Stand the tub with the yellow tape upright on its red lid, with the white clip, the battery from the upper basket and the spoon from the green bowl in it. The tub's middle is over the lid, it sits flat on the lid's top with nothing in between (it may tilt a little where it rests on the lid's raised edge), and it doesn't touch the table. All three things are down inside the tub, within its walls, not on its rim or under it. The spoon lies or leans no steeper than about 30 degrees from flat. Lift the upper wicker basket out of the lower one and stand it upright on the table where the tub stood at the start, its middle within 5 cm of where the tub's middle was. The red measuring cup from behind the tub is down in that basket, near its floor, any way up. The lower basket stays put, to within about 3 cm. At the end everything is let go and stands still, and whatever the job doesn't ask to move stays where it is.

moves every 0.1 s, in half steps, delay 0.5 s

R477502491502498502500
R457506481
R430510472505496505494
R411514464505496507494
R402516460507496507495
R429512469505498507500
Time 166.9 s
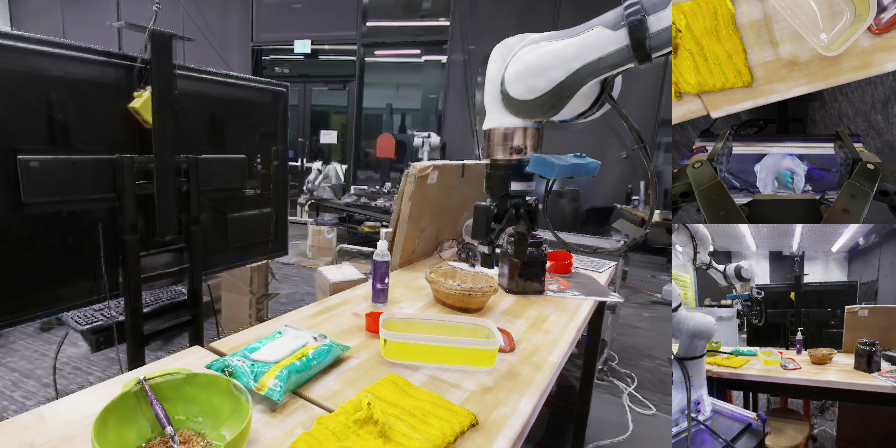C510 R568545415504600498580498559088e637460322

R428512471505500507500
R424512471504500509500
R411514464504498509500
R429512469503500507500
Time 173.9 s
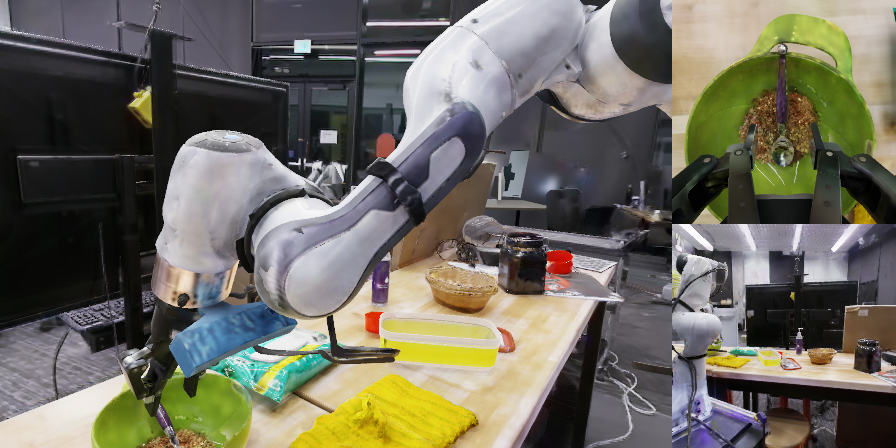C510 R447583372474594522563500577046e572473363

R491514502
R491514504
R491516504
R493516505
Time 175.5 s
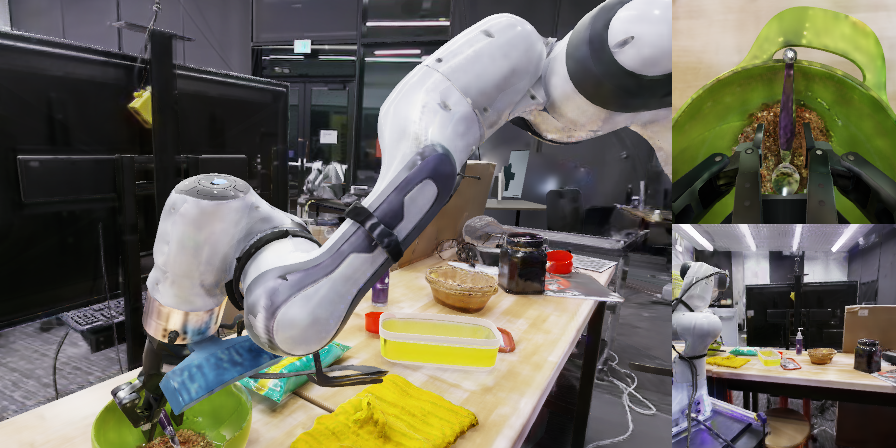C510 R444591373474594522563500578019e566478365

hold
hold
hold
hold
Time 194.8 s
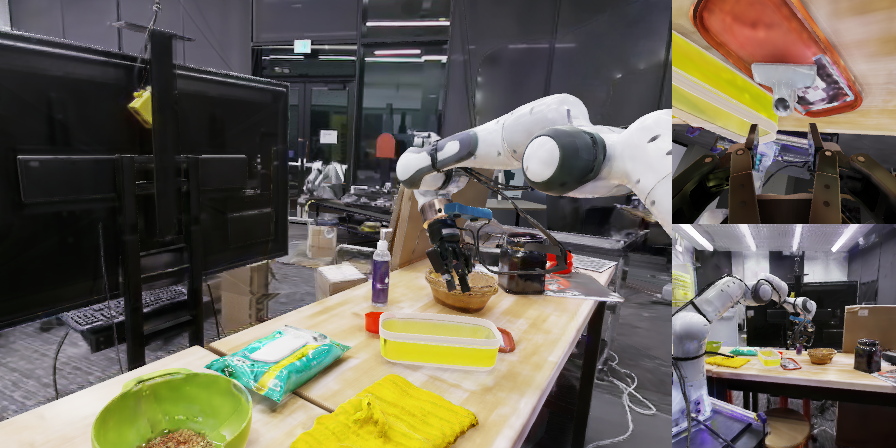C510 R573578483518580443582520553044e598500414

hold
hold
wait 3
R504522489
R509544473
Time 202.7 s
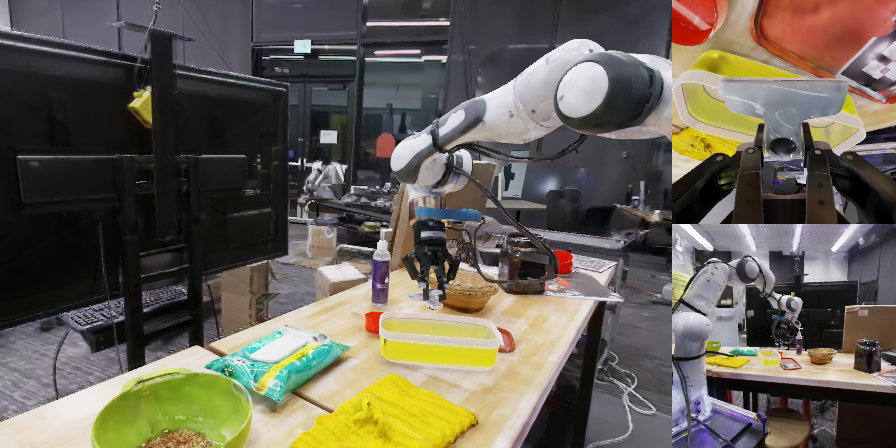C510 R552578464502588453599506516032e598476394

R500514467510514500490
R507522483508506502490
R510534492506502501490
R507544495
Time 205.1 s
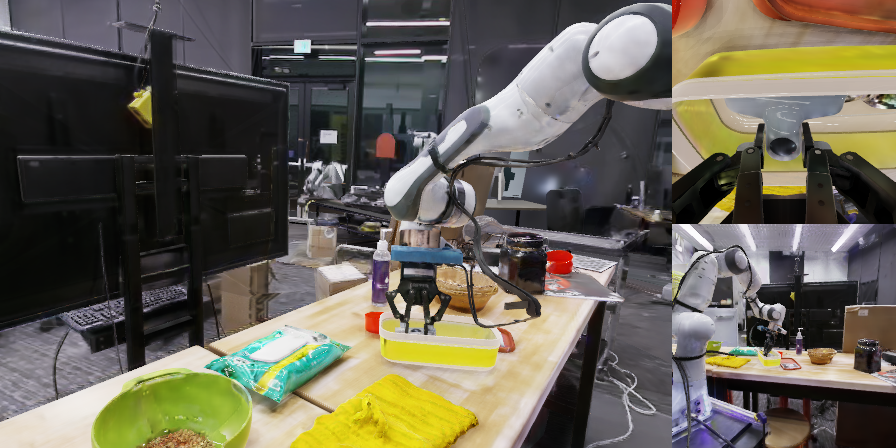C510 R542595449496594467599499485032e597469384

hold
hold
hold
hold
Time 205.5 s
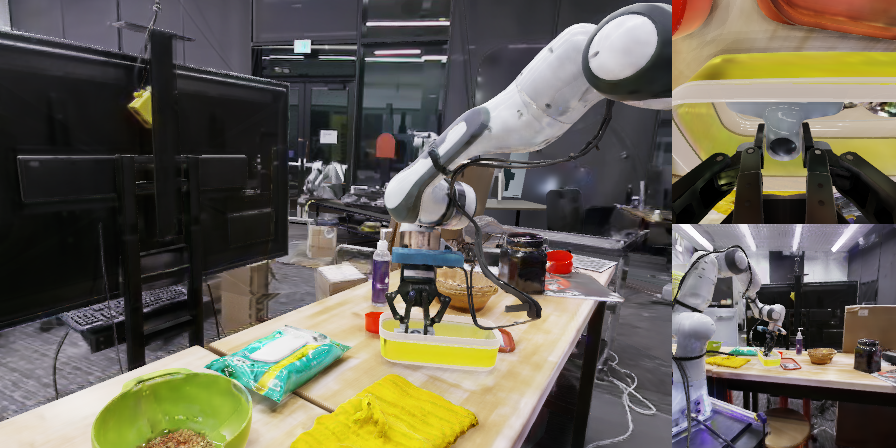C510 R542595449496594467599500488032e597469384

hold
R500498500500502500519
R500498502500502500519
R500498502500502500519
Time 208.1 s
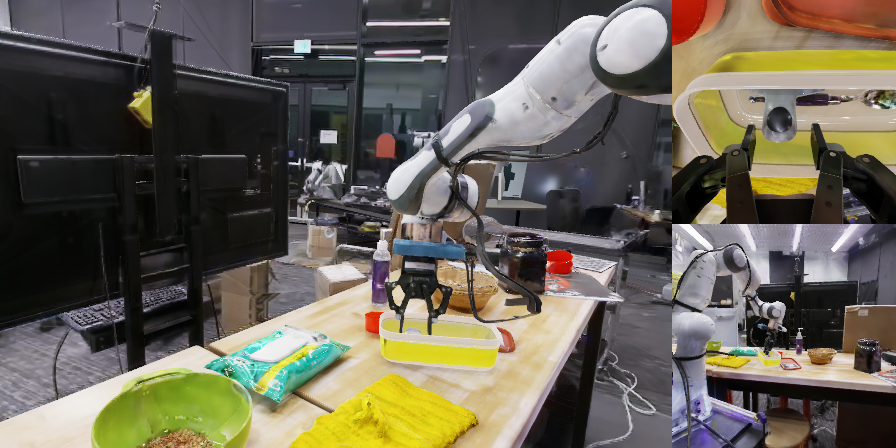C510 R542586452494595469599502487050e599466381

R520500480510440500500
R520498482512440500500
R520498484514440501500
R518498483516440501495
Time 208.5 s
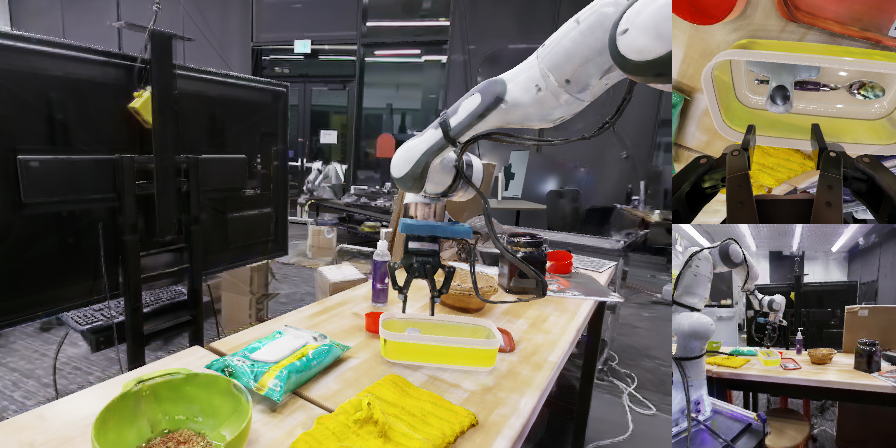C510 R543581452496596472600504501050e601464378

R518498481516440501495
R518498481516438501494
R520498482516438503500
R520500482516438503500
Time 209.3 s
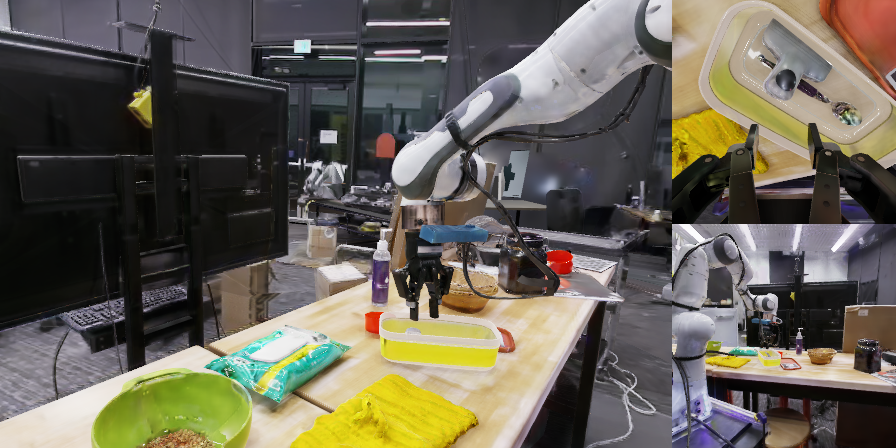C510 R545581447505598482586505551043e603461371

R518496479518438502500
R516496479516438503495
R516496479516440503495
R515496487512454500500
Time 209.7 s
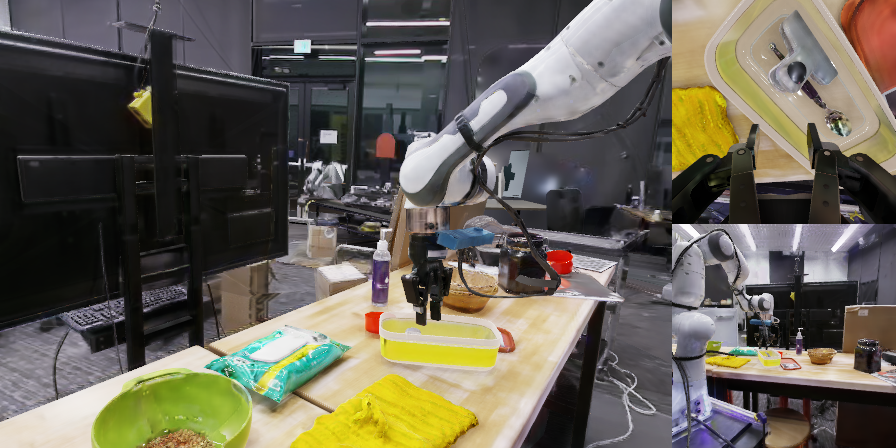C510 R547582444506599489569504572043e605459366

R513496486512456500500
R511496488514452501500
R508496489512458500500
R511496488512456500500
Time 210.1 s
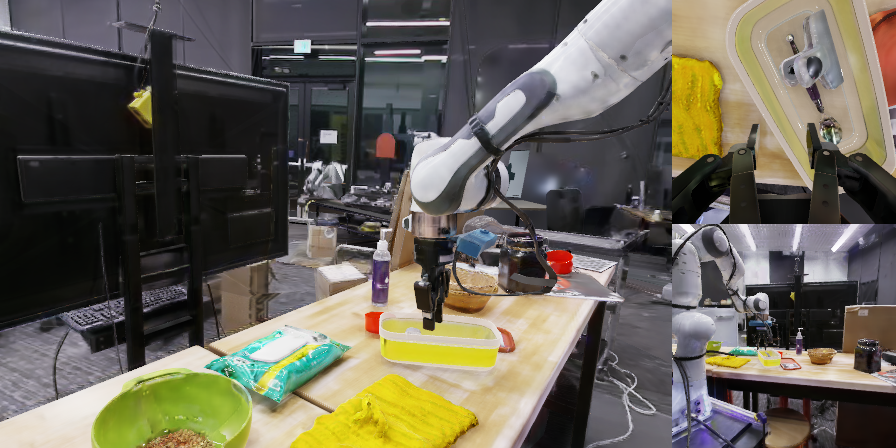C510 R549582441504600498546500589038e608457360

R511494486512454500500
R508494491510462500500
R505494495508472500500
R504494499506482499500
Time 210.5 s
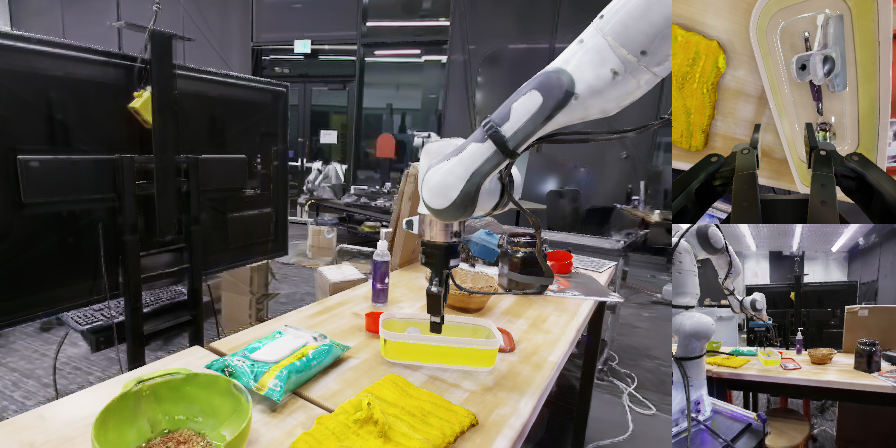C510 R550582440503600502532497595038e610456357

R502494502506486499500
R501494504504488499500
R499494504504488499500
R499496504504492499500
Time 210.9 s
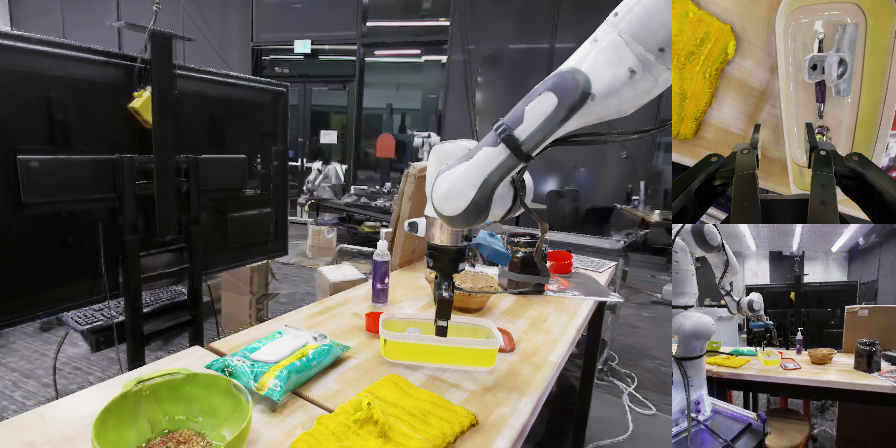C510 R551582438501600505518494598038e612456354

R502496502502494498500
hold
hold
hold
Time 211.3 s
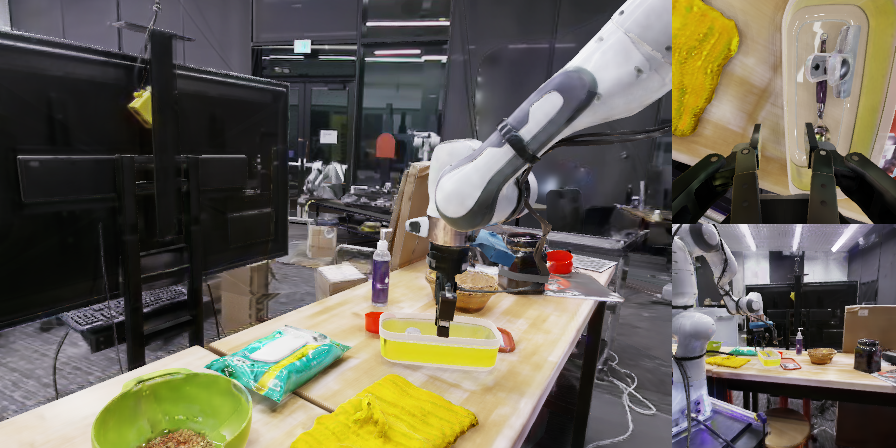C510 R551582438501600507515493599038e612456353

hold
hold
hold
R500518502
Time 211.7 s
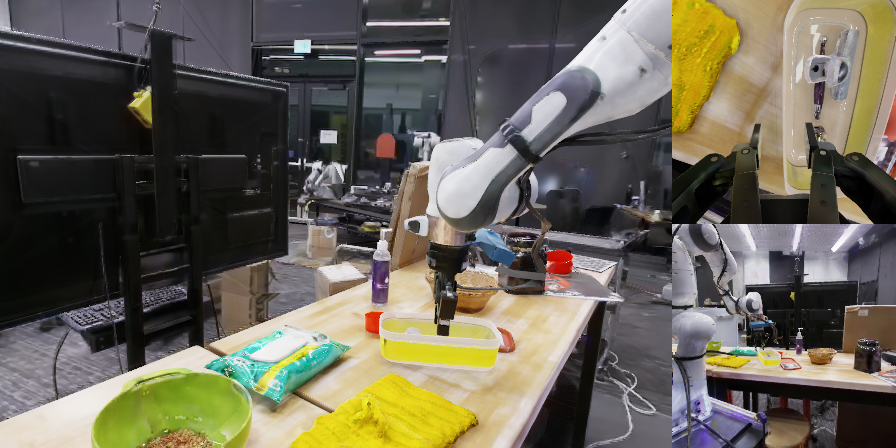C510 R551582438501600508512492599038e613455352

R500532502
R499540504
R496544507
R496542509
R494538511
R494534511
R494526509
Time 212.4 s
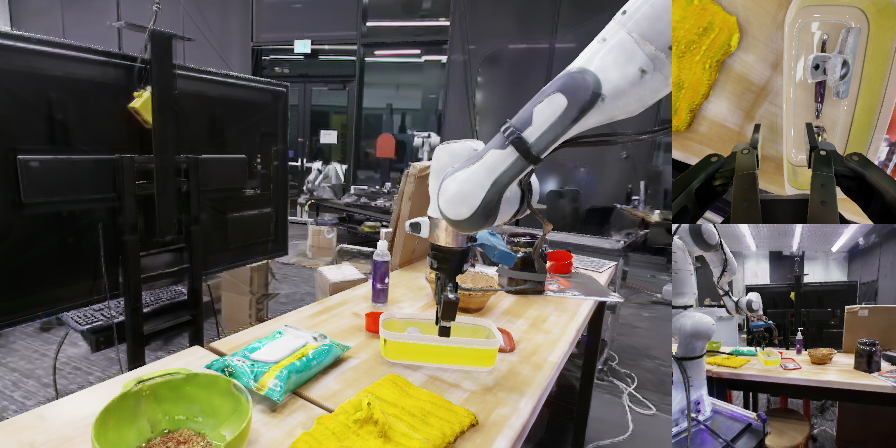C510 R552583437501600508512492599038e612456353

R494526509
R496526509
R496528509
R496524507
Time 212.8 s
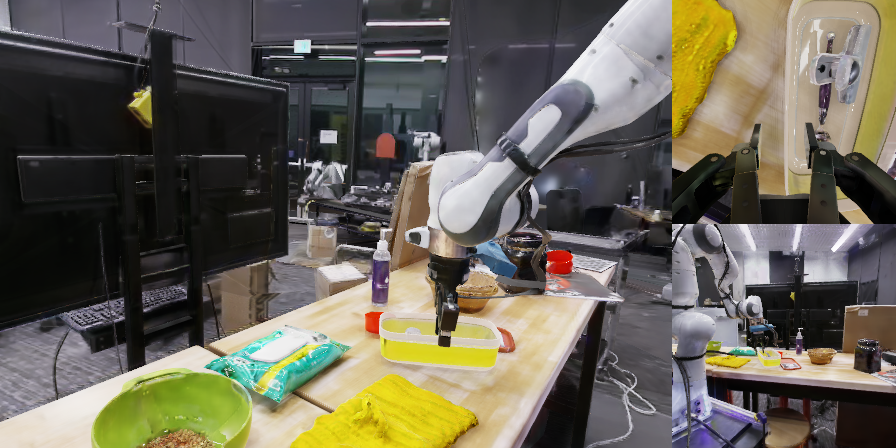C510 R552588438501600508511492599038e611456356

R496520507
R496514507
R496510507
R496510507
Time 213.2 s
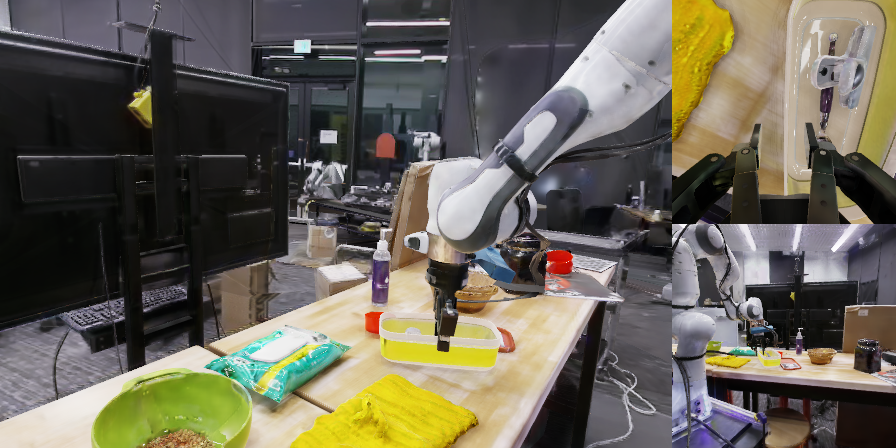C510 R552591438501600508511492599038e610456357

R496510507500504500462
R496508507500504500462
R497506505500504500464
R497504505500504500475
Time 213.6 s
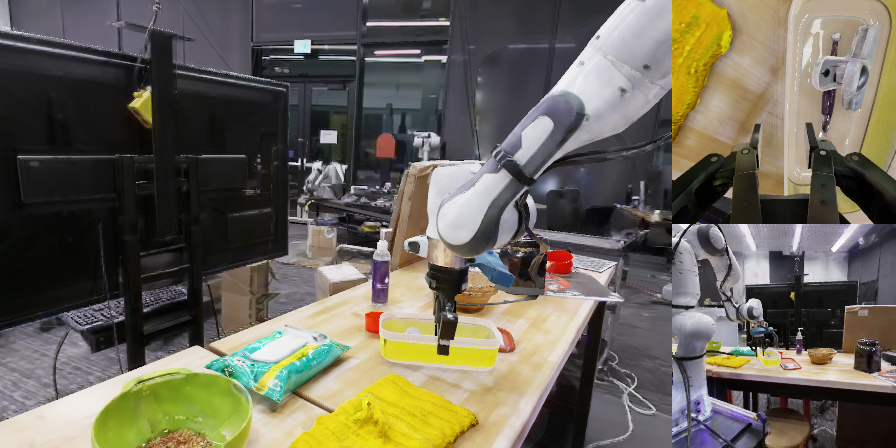C510 R552592438501600508511492599038e609457358

R497500505500502500485
R497498505
R497498504
R499498504
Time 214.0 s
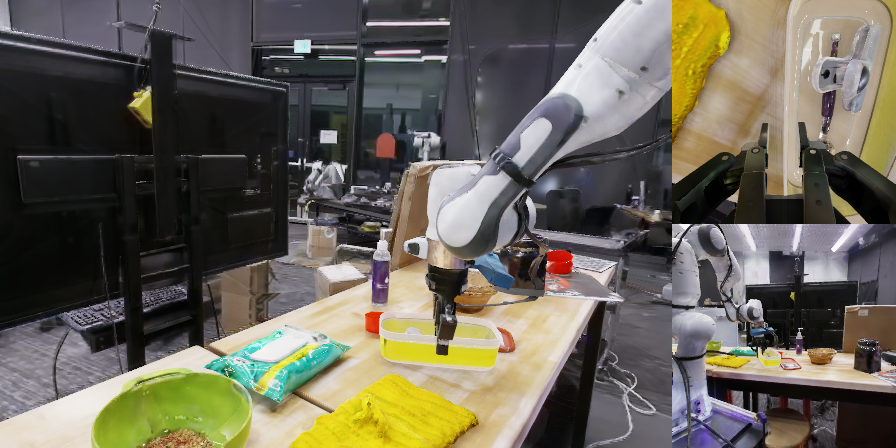C510 R552593438501600508512492599009e609457359

hold
hold
hold
hold
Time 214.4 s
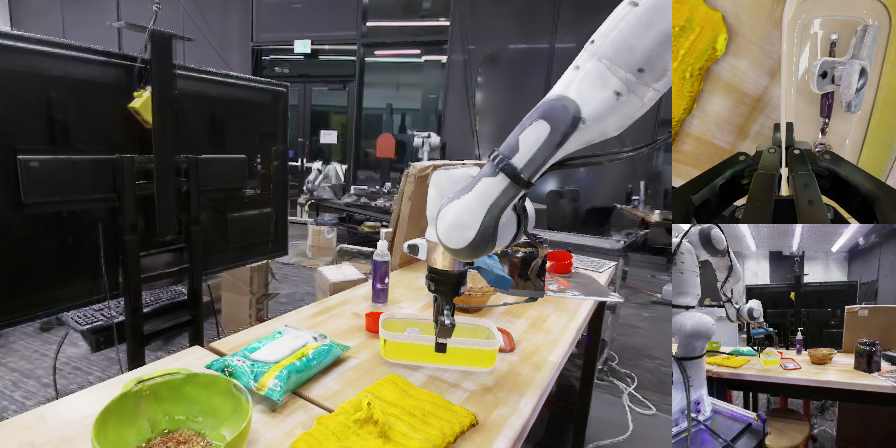C510 R551593439501600508512492599004e608457360

hold
hold
hold
hold
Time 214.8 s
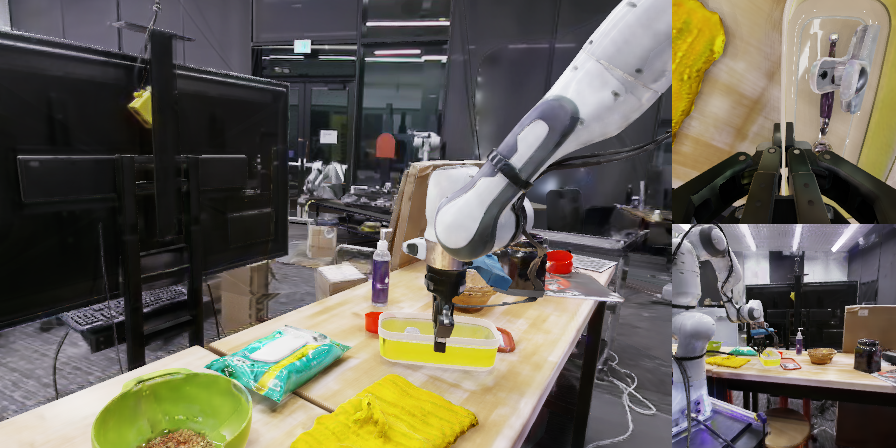C510 R551593439501600508513492599004e608457360

R501498496
R501498496
R501498496
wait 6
R500470498
R500440498
R500416500
R498400502
R496422501
R496452499
R495480497
R493498496
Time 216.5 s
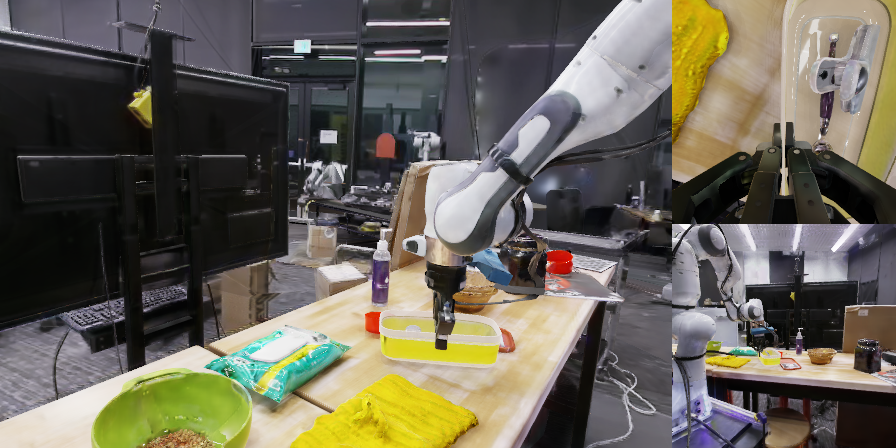C510 R552588439503600507512493599004e610456357

R493504496
R492504498
R492504498
R492502498
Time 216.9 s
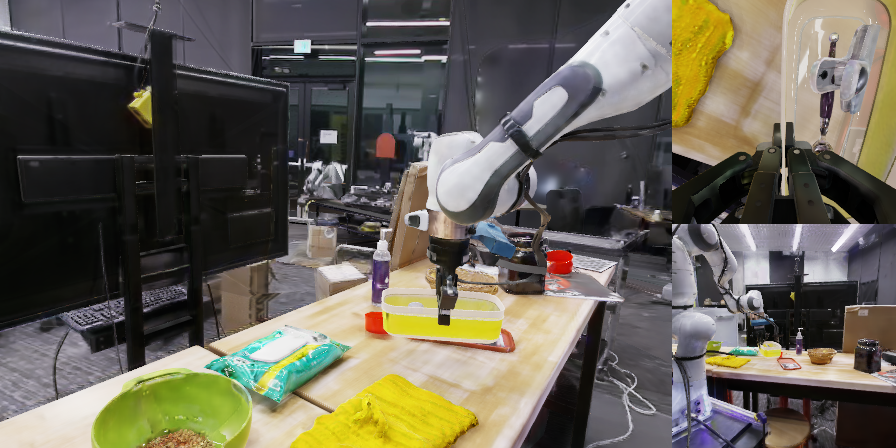C510 R552578439503600509513491599004e613455352

R494502499
R494502501
R496502501
R496502501
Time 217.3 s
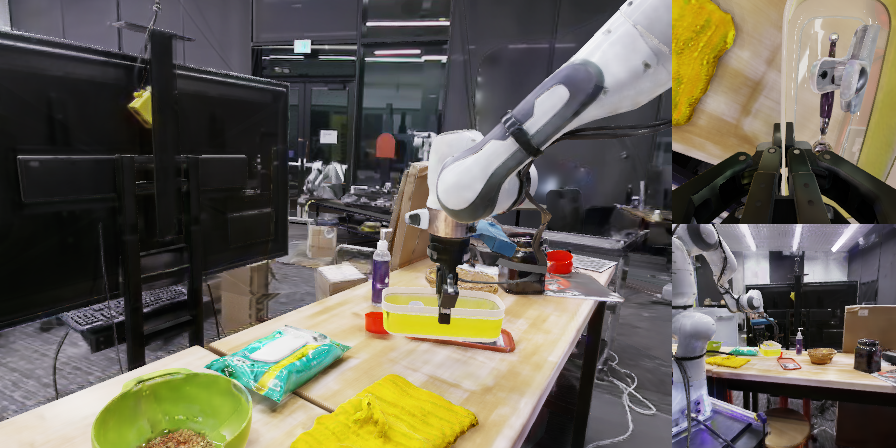C510 R552578439502600508512492599004e614455351

R498502502
R498502502
hold
hold
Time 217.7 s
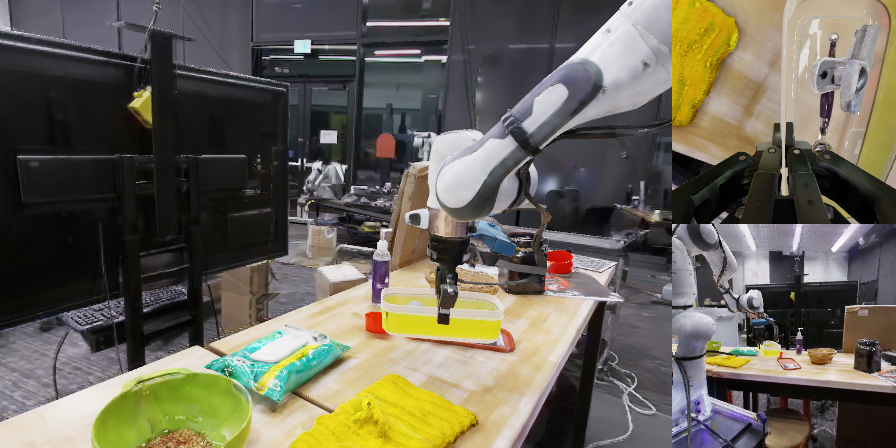C510 R552578439502600507512493599004e614455351

hold
hold
hold
hold
R513500519500504500497
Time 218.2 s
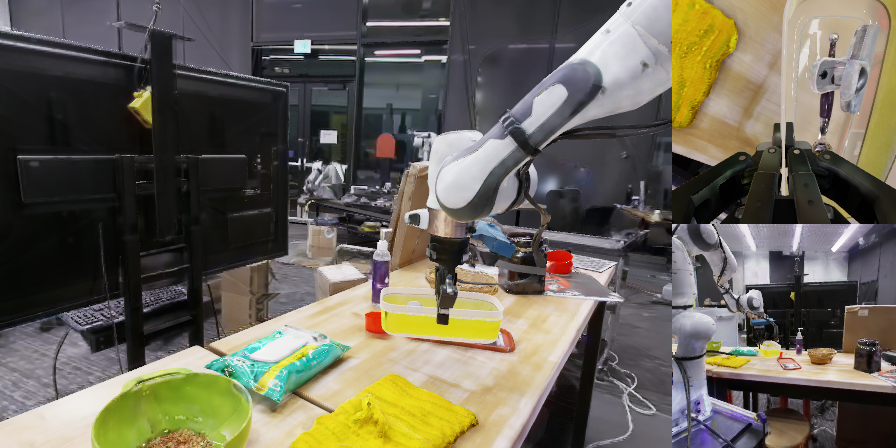C510 R551579439501600508512492599004e613455351

R525500538
R541500561500508500497
R549500579500510500497
R550498586500510498497
R551498592500510498497
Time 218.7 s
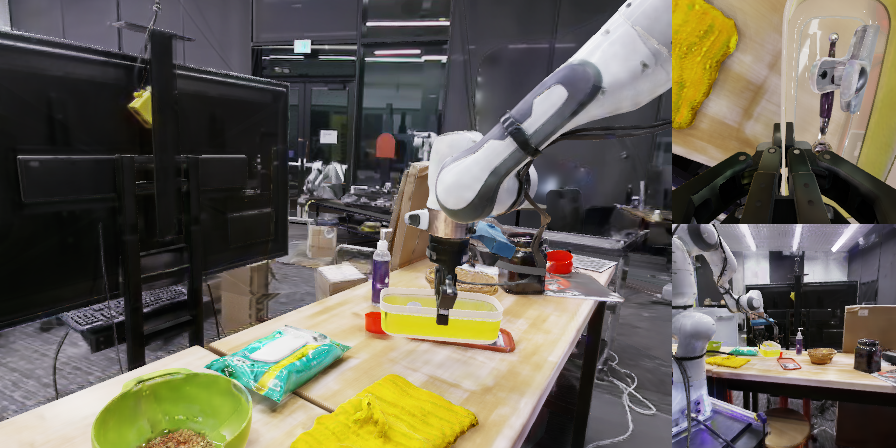C510 R552579440501600508513492599004e614455352

R551498594500510498497
R549500589501508496497
R546514585499508496497
R540526575499506496497
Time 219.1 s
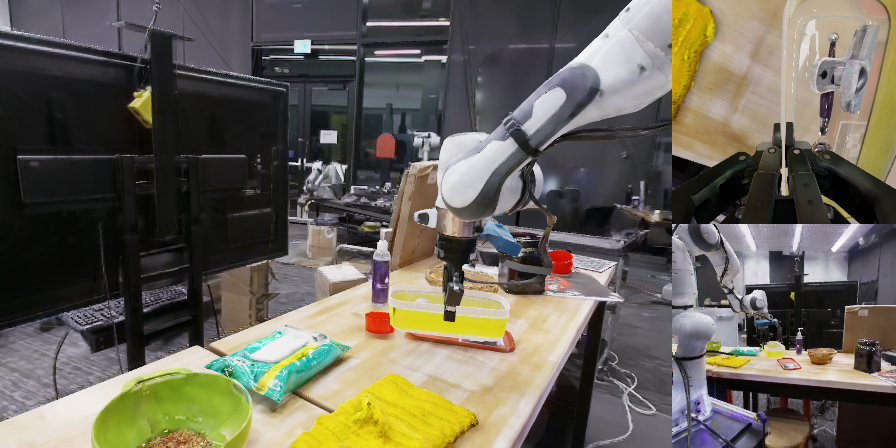C510 R558579447500600508518492598004e614456354

R530530563499504496497
R517538546
R508538530
R504536521
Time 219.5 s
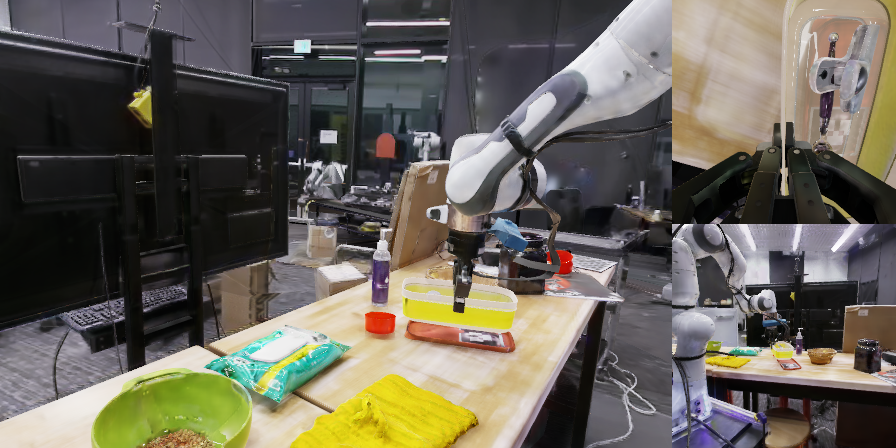C510 R566579458500600508523492597004e612457360

R503530517
R503522515
R504518513
R504516513
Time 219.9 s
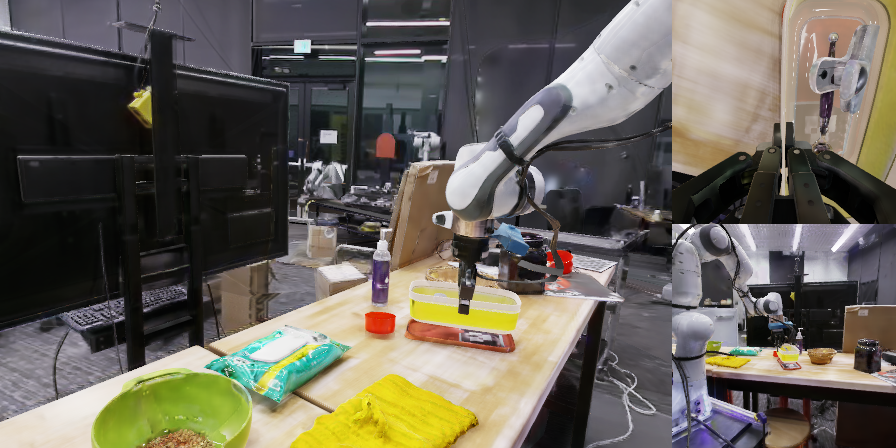C510 R569585464501600508525492596004e610458366

R504518511
R504518511
R504516511
R504510509
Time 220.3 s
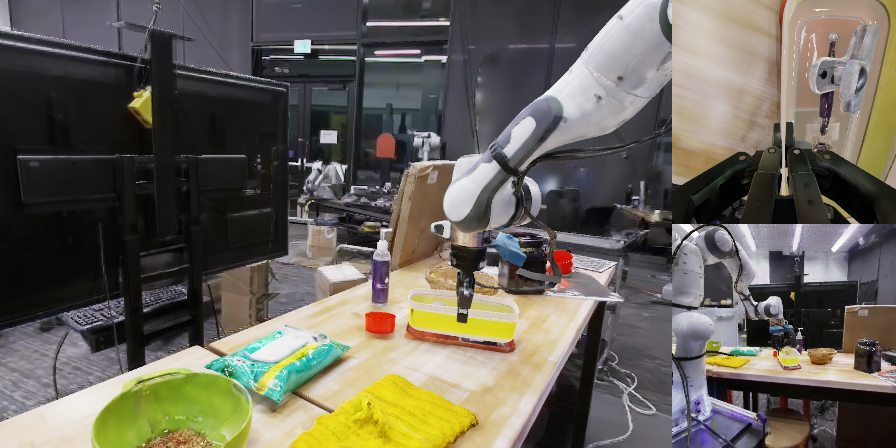C510 R569589464501600508525492597004e609459369

R505510507
R507510507
R507510507
R507510507
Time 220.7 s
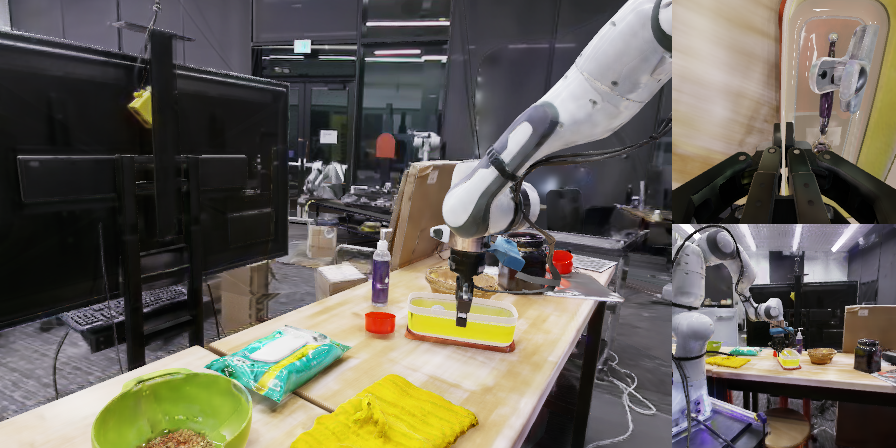C510 R569591465501600508525492596004e608460370

R505510505
R505508505
R505508505
R505508505498500498527
R505508503498500498527
R505508503498500498525
R500502502500498498515
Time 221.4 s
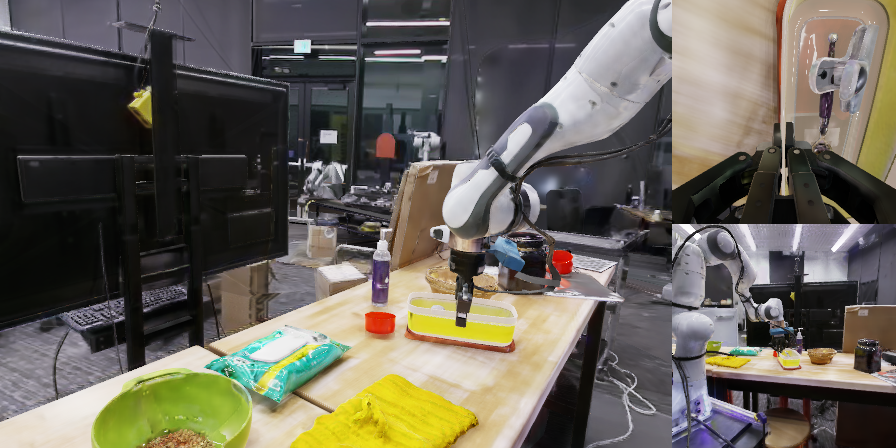C510 R569591465501600508525492596004e608460370

R495492503502498500506
R494488501
R496488499
R500490498
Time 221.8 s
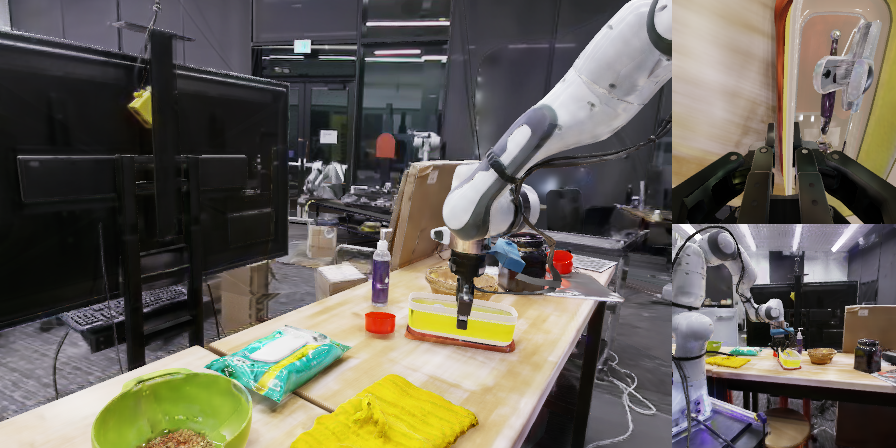C510 R570593465502600507525493597027e608460372

R501492496
R503494495
R503496495
R504498493
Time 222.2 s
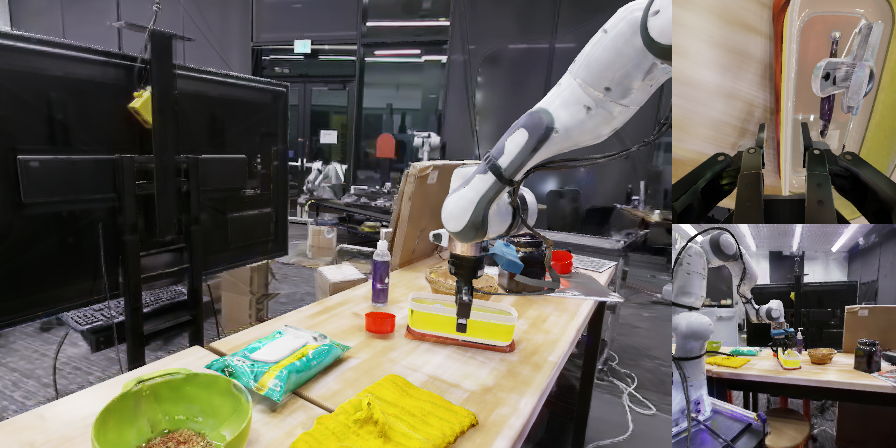C510 R569593466502600508524492597030e607461372

R504500493
R504502491
R504502493
R503502495
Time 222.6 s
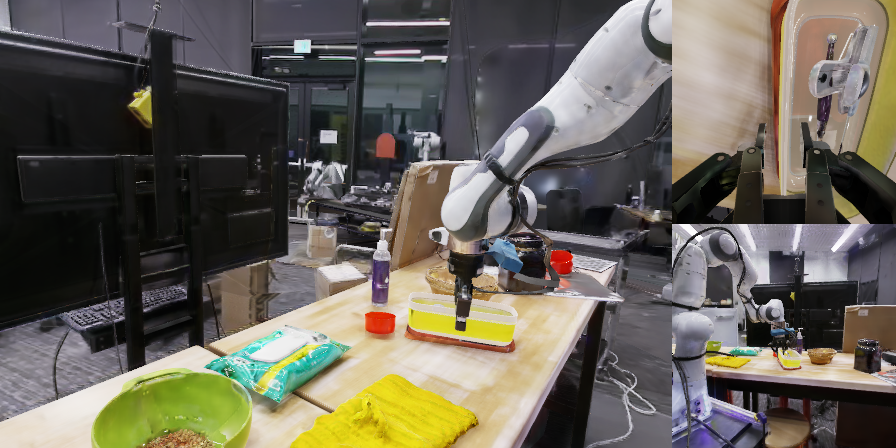C510 R569592466502600508524491597030e608461372

hold
hold
hold
hold
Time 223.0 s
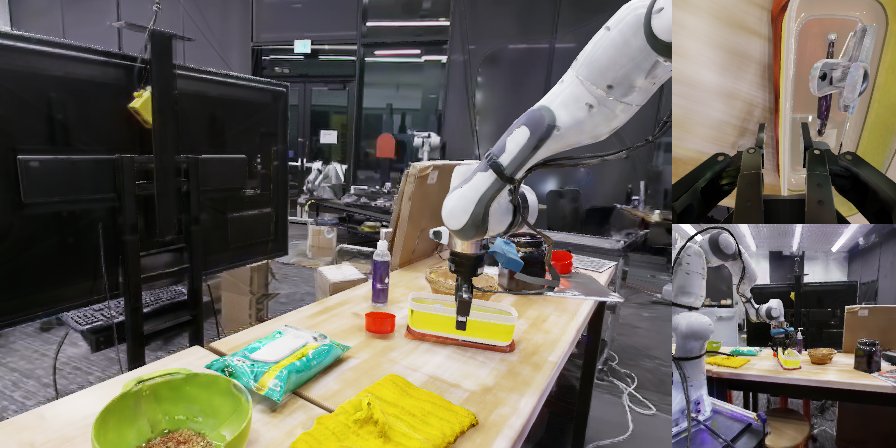C510 R569592466502600508524492597030e608460371

R498472500
R496446497
R502414511498504500500
R510390522496506499500
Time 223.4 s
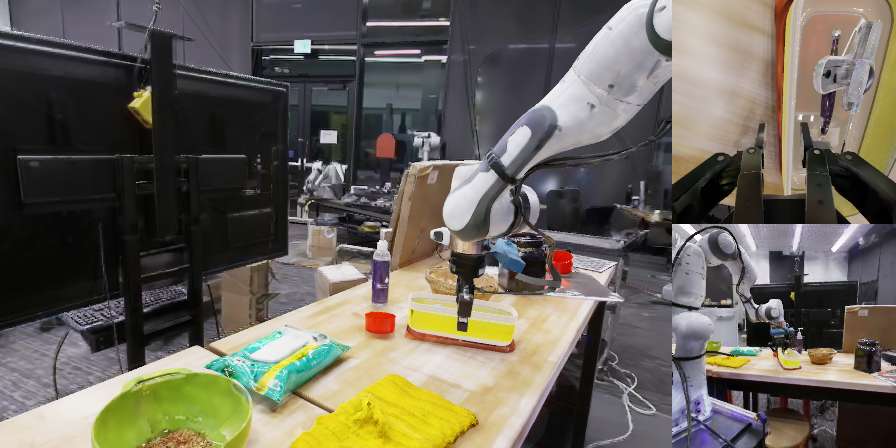C510 R570592465502600508524492597030e608460371

R518412551496514499507
R524444574494520501507
R527480589492526500506
R516504573490522500500
R511516580490522500506
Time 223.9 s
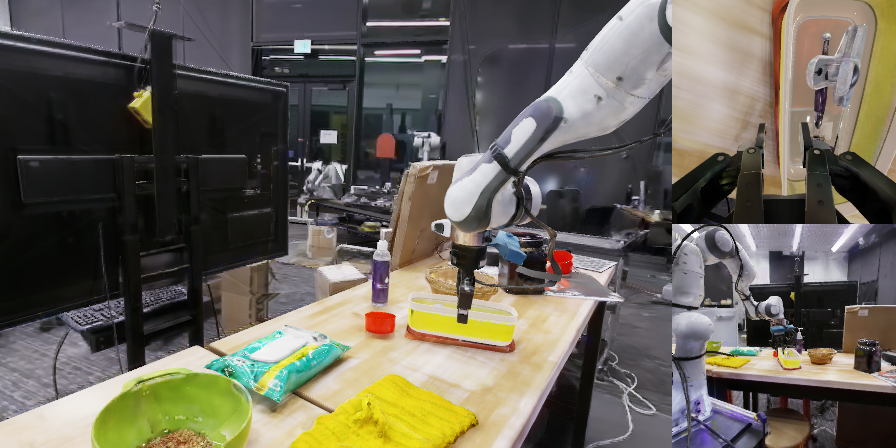C510 R570584466502600509525491596030e610459368

R507520585489524502506
R509518598489528502505
R506516581489522502500
R507516585489524502505
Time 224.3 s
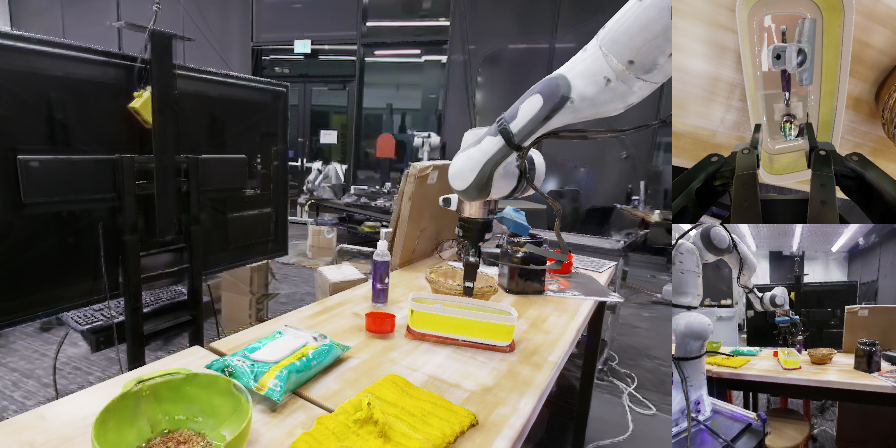C510 R576574476502600510532490594037e611459368

R507516589489524502505
R509514598489526502500
R504514580491522502500
R506518585491522502506
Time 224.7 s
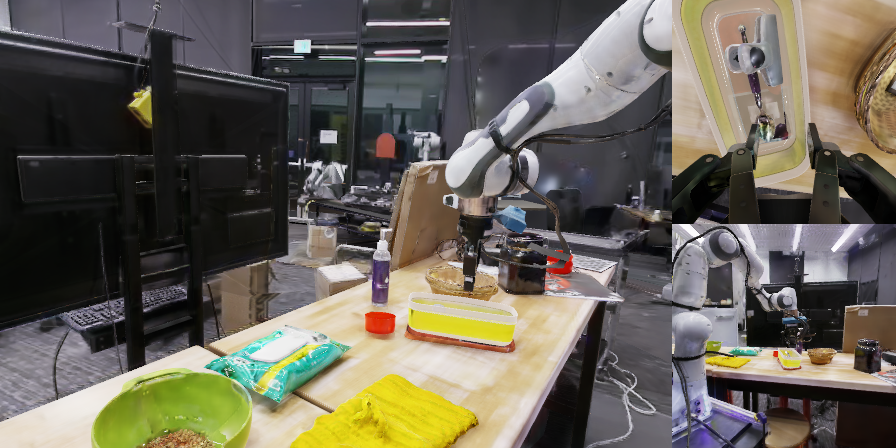C510 R580575488502600508541492591044e609463377

R505518589491524502506
R509518598489528502500
R504516582491522502500
R504520584491522502505
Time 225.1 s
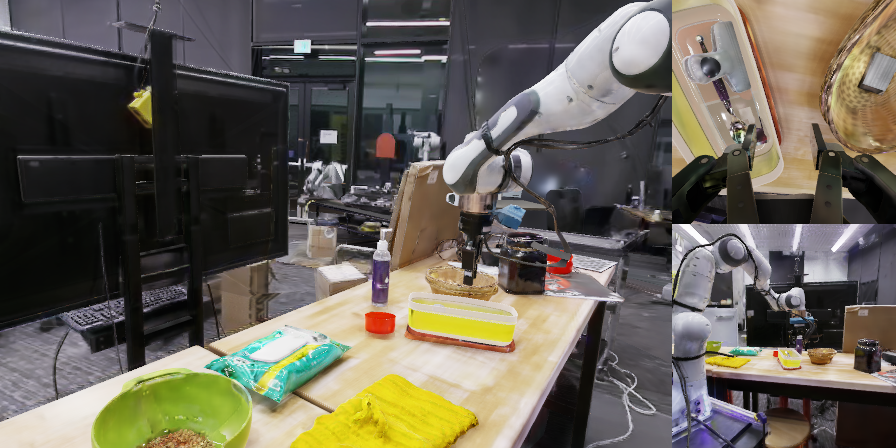C510 R583576499502600506549494587049e608467386

R500520580491522502505
R501518578491522502500
R498518573491520502500
R496518562491518502500
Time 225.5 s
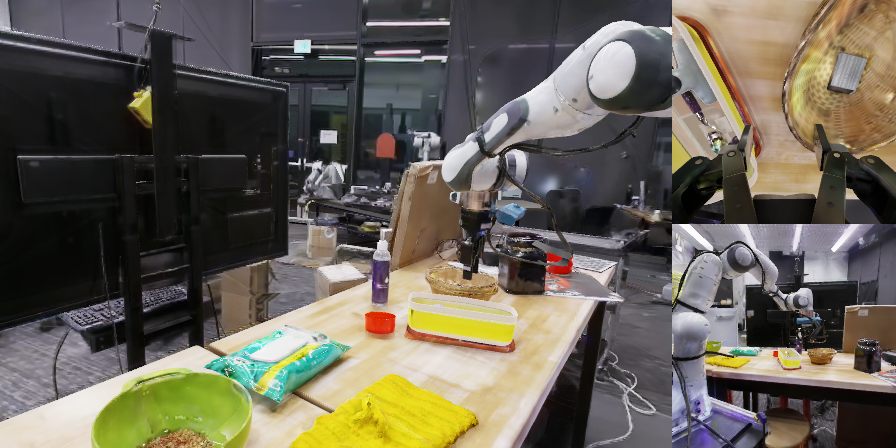C510 R587576508501600505556495582055e607472393

R491520553491516502500
R489518545494514501500
R488518538494512501500
R487516532494510501500
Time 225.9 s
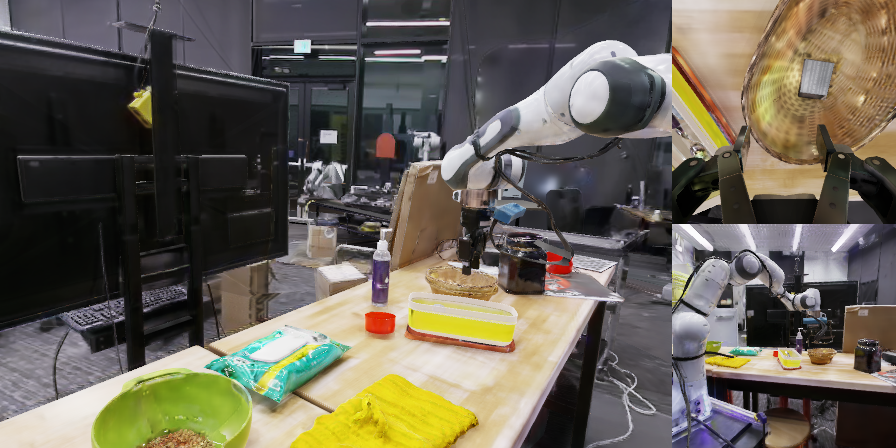C510 R590576518501600504563497578060e606479400

R488516528493510503500
R489516526493510503500
R489516526493510503500
R486518520494508501500
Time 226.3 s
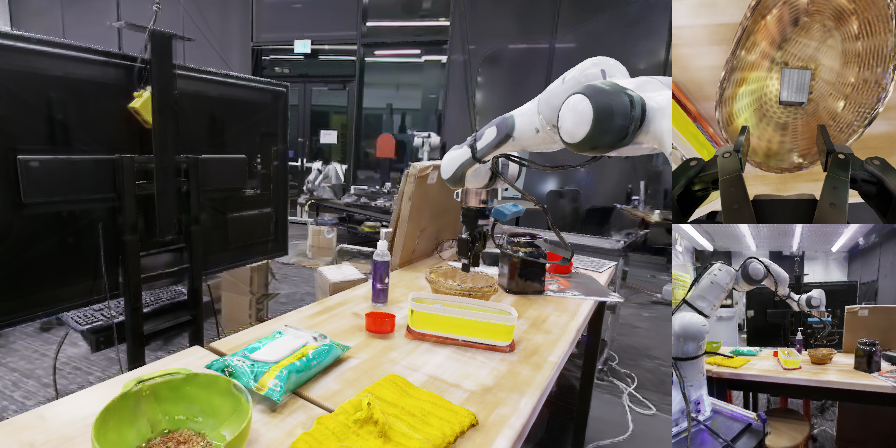C510 R591577524501600503566497575060e606485406

R483518513494508501500
R482518509494506501500
R481516504494506501500
R483514503494506501500
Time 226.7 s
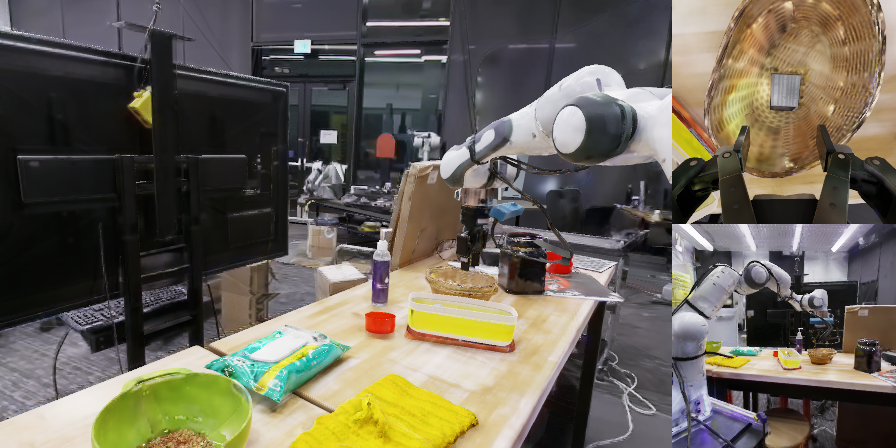C510 R592576527501600502568498573060e606487408

R483514503494506501500
R485512505496504501500
R486508507
R491502506
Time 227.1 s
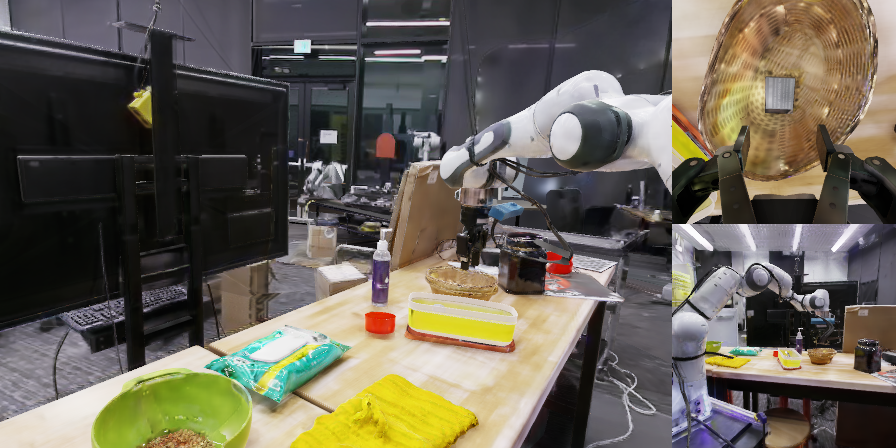C510 R592577529501600502568498573060e606489410

R495496503
R500494500
R502494498
R503498496
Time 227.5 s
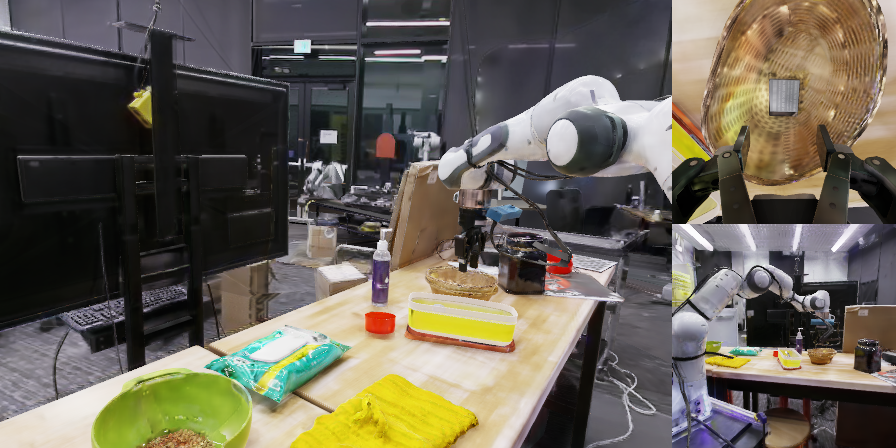C510 R591579529500600499570501571060e606492411

R503500496
R501500496
R501500496
R501500496
